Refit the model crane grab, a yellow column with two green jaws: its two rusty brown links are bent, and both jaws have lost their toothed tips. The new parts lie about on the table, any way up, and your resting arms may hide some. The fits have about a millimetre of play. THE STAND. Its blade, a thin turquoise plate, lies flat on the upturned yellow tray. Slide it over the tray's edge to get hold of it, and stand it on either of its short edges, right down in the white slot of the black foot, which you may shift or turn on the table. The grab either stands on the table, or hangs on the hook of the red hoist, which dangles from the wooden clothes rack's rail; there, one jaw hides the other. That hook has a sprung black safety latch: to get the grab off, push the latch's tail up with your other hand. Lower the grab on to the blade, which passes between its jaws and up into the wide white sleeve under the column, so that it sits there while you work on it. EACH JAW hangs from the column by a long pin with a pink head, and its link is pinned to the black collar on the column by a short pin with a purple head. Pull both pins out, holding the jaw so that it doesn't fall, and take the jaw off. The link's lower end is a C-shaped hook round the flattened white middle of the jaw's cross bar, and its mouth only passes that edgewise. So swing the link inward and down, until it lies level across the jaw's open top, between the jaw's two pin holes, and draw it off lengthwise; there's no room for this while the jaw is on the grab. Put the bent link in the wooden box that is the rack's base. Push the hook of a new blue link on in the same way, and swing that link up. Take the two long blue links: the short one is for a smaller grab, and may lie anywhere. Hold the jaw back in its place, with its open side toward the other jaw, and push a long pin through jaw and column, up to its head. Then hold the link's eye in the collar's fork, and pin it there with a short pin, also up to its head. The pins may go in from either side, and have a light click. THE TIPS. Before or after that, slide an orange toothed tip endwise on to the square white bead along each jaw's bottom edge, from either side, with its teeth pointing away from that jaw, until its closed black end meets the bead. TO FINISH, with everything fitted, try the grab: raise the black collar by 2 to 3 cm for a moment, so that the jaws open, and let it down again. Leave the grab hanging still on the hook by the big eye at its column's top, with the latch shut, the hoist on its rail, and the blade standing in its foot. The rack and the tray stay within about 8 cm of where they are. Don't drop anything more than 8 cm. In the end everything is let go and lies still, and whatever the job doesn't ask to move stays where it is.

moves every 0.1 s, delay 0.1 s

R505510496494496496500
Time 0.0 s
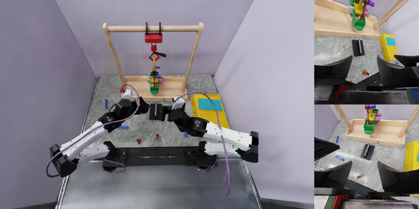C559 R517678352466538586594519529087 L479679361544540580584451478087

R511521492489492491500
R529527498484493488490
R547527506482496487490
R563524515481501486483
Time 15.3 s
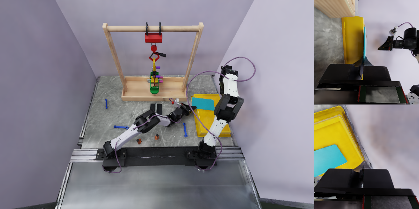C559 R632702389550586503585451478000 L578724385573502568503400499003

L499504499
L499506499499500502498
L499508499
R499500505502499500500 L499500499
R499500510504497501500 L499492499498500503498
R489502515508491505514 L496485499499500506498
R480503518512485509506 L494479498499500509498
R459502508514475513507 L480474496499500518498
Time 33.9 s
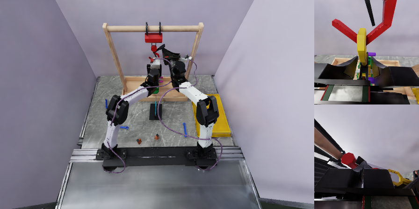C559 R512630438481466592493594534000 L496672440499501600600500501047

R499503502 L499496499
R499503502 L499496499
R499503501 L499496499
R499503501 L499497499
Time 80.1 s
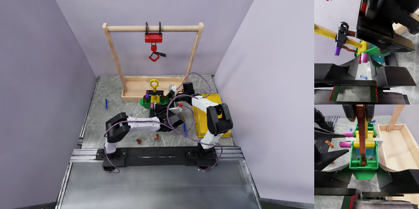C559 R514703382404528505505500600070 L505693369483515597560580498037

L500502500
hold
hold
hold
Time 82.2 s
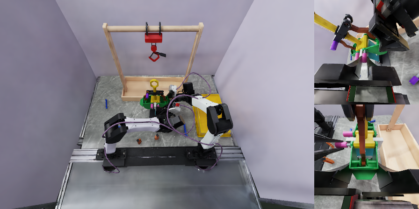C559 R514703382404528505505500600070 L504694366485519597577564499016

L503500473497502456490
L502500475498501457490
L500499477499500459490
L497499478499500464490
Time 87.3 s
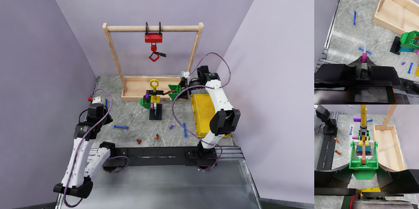C559 R533673382409541507505494600070 L425686343489567573594484529016

R509512493493500495490 L490508513521512503490
R506511494493500496490 L488505514522511507490
R506510497494501497490 L487504516522509510490
R505509498494501497490 L486503517521507512490
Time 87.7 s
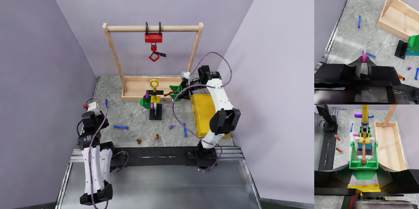C559 R535674381411544506504495600070 L417693342485558580594483530016

R505508499495501498490 L486503519518505511490
R503505499497501498490 L486502521515503510490
R501501498 L489502524512502506490
L491503525510501503490
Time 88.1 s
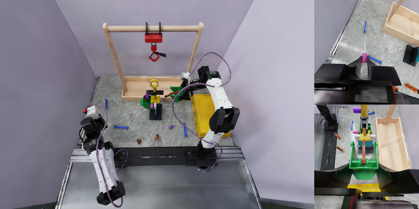C559 R536676381412547505505499600070 L410699344477549584594489533016

R499498499 L496504528507499499490
R499498499 L499507530504498495490
R499498499 L499510533501493491490
R499498499 L494511534499487489490
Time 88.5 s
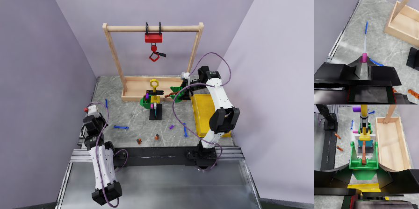C559 R536677381412547505505499600070 L409704349476551582593488535016

R499498499 L500511538498484491490
R499498499 L509509542498484494490
R499498498 L525504547502487498490
R499498498 L531497551507487502490
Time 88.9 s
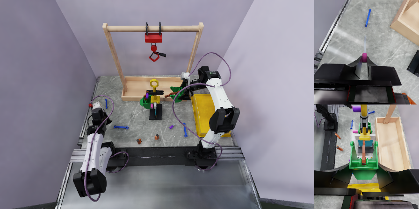C559 R536677381412547505505499600070 L412715355473567569588489545016

R499498498 L539494550513486505490
R500498498 L545494548516486507490
R500499498 L553495541521488508490
L559496536524490509490
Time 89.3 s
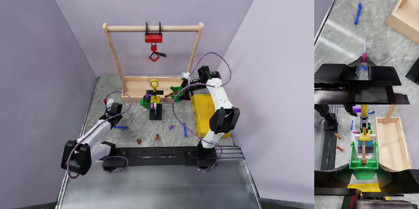C559 R536676381412547505505499600070 L426721365464567565588500548016

L567497526529494508490
L574497519533497506490
L578505504530504503490
L580512493526509501490
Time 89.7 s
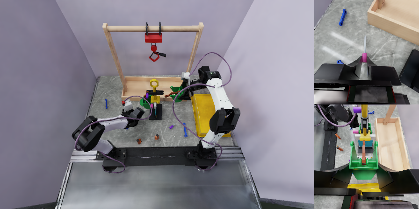C559 R536676381412547505505499600070 L445726369458552575589506545016

L558518492520507499490
L538521496516503497490
L516517502512498495490
L505512506510496495490
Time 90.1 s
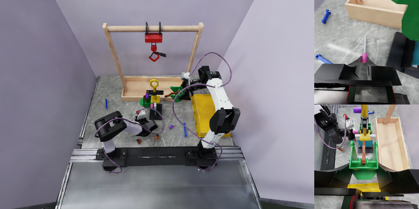C559 R536676381412547505505499600070 L466736365467536587594507533016

L504504506508497495490
L504500505506498495490
L503500503503499495490
L503500502502500496490
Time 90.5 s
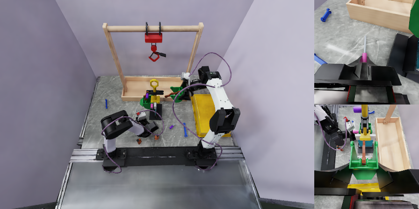C559 R536676381412547505505499600070 L466738366465531588593503536016

L501500501501500497490
hold
hold
L498501499
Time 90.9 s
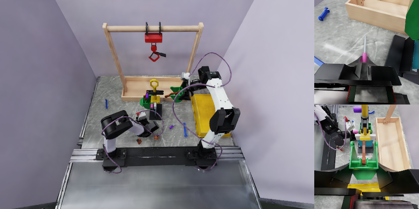C559 R536676381412547505505499600070 L468738367466531589593500536016

L498501498
L498501498
hold
hold
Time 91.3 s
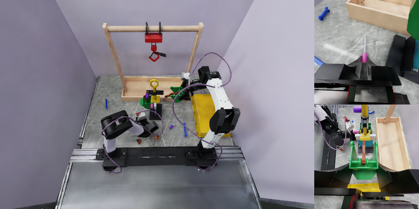C559 R536676381412547505505499600070 L467738367466531589593500536016

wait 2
R507499498500499501490 L500500500500500500519
R515498495 L500500500500500500519
R507494488504495501490 L497501498498500502518
R496490481507493502490 L494502496497500505500
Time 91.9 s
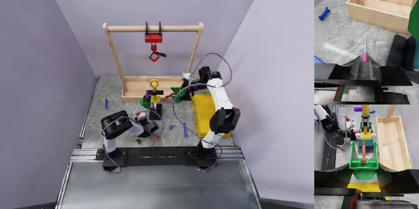C559 R538676380412548505505500600070 L467738367465531589593500536033

R472487465511485503490 L504489501498503503500
R456485448514480505490 L515476506499507501500
R448490443515475506490 L526460503500518500500
R449496447515474507490 L534449499500528500500
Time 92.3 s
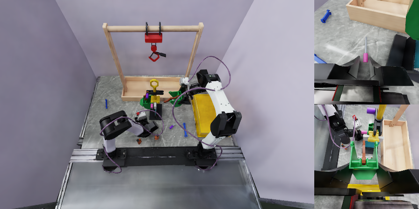C559 R532676369412548496493495600070 L467735367467531589594503534034

R458508470513477507490 L533453487500540505500
R465519489512478507490 L534460479499549510500
R474519502510483507490 L535467473499556513500
R480517507508487506490 L539468472500559513500
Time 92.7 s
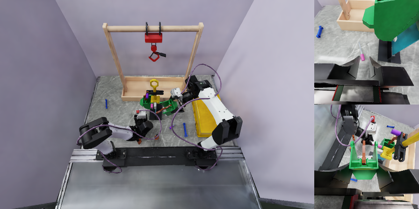C559 R520678356413545479469485594070 L472723362496531595600505503034

R487511507506492505490 L545463470502561509500
R492503504505495505490 L546461467503563507500
R493499502504496504490 L544460465504562507500
R494499501502497504490 L537461464505560507500
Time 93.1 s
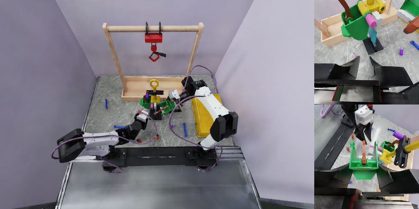C559 R517681358414545476464480591070 L481710354542529586588510453034

R495500501501497503490 L530458473507551507500
R495500501501498503490 L526448483508543504500
R496500501500498503490 L524446488509536501500
R496500501 L523450488508533500500
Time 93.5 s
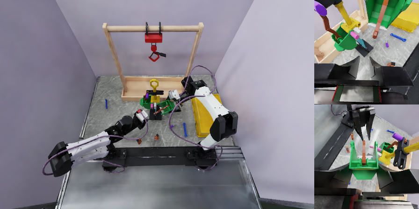C559 R516681358414544475463478590070 L485698351570529565563516424034

R498501501 L521465486506528501500
L518474486505524501500
L515481489504517500500
L513485492503513499500
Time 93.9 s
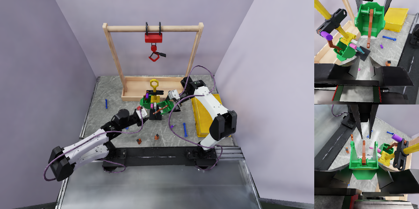C559 R515681358413542474462477590070 L488690349581528551547520414034

L511485496503509498500
L510484498503507497500
L509482500504506497500
L509481500504506496500
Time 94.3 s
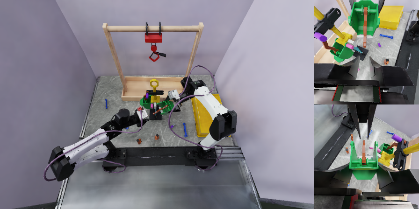C559 R515681358413542474462477590070 L489691347583530547542520412034

L508483501504505497500
L506488500503503497500
L504493500502502498500
L502496500
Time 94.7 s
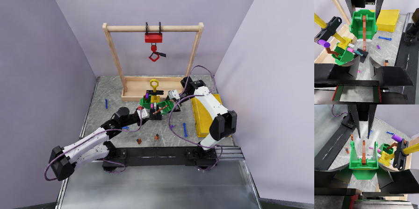C559 R515681358413542474462477590070 L491688347586527544539521410034

L501497501
L501498501
hold
hold
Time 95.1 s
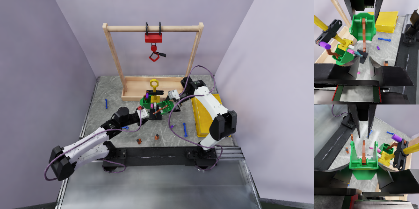C559 R515681358413542474462477590070 L491687347587525543538522410034

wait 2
L504500504500498500500
L509499507500497500500
L509499507500496500500
L510497507500496500500
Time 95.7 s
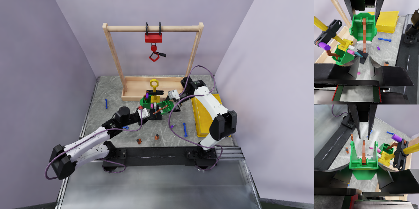C559 R515681358413542474462477590070 L492687348586526544539522410034

L509495506500496499500
L510494507500496498500
L507496506500496498500
L506496505499496499500
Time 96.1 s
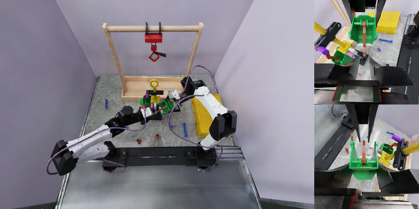C559 R515681358413542474462477590070 L496687349585526545540523411034

L507496504499497499500
L509496504499497499500
L509498504499497499500
L505499503499497499500
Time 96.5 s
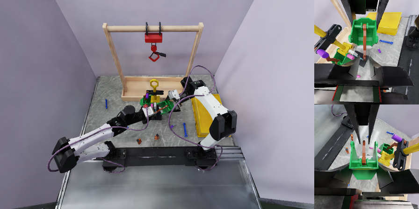C559 R515681358413542474462477590070 L498687350585526546541523411034

L502497503
L500496502
L501496501
L500496501
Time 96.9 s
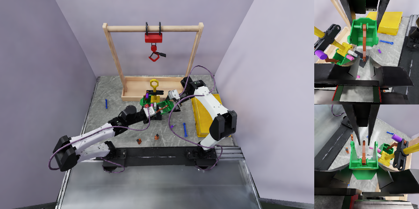C559 R515681358413542474462477590070 L499687351584527546541522412034

L501497501
L500498500
hold
hold
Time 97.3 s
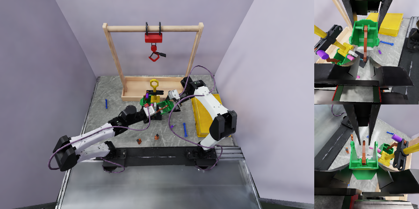C559 R515681358413542474462477590070 L499686351584526548543522412034

hold
hold
L500500500500501500467
L500500500500501500467
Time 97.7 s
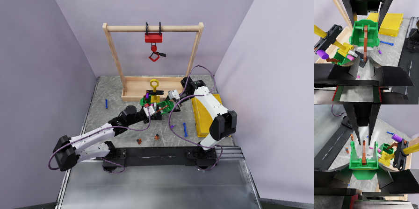C559 R515681358413542474462477590070 L499686351584526548543521412029

L500500500500501500478
L500500500500500500492
L499500500500500500492
L500500500500500500492
L497507499498500503492
L495514496497501506492
L494511496496501509492
L492508497495501511492
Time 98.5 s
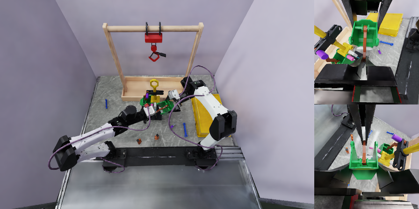C559 R515681358413542474462477590070 L499686351584526547543521412010

L491506497494500514492
L490505498493499515492
L491503498494498515492
L492502497494498515492
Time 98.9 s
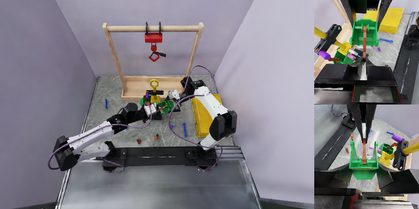C559 R515681358413542474462477590070 L498684350582535546541521411010

L493501497495497514492
L492500498495496514492
L493498499495496514492
L494496499495497514492
